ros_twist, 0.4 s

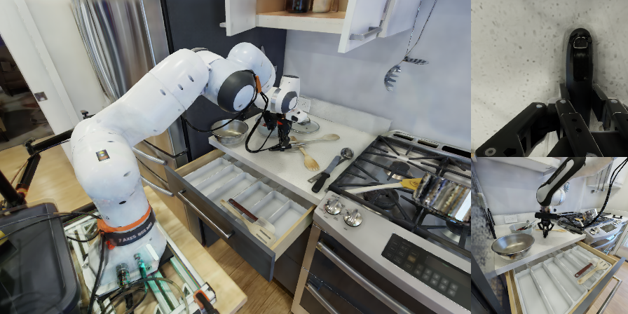R 739 90 13, -2 1 -100, 59 81 -1, 27. Camera -41 -505 637, 52 63 -58, 76 -64 -2

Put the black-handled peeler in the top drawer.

twist: {linear: {x: -0.003, y: 0.001, z: 0.013}, angular: {x: 0.01, y: 0.00, z: 0.01}}
gripper: {position: 0.000}
